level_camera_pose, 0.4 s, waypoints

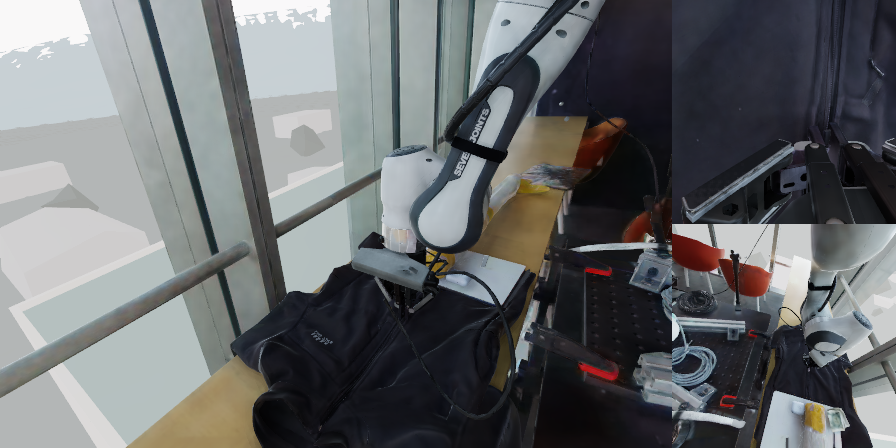R 104 472 548, -2 100 -1, -80 -1 60, 10. Camera 508, -4 42 91, 100 9 0
R526618387498600499420499560010

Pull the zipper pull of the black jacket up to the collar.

R514620372500600500421500562000
